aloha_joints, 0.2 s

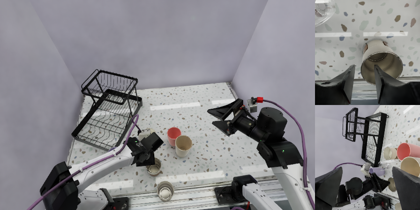R joints 3 40 53 -31 -24 63, 235 -190 341, 84 46 -27, -6 -42 -91, 88. L joints -54 79 54 -51 -17 -53, 167 108 101, 36 -2 -93, 1 -100 3, 34. Camera -108 56 873, 63 -3 -78, -9 -100 -3
[-0.946, 1.384, 0.942, -0.882, -0.293, -0.927, 0.39, 0.053, 0.690, 0.931, -0.535, -0.425, 1.103, 1.00]

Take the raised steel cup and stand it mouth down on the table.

[-0.944, 1.395, 0.896, -0.831, -0.271, -0.913, 0.38, 0.053, 0.690, 0.931, -0.535, -0.426, 1.103, 1.00]
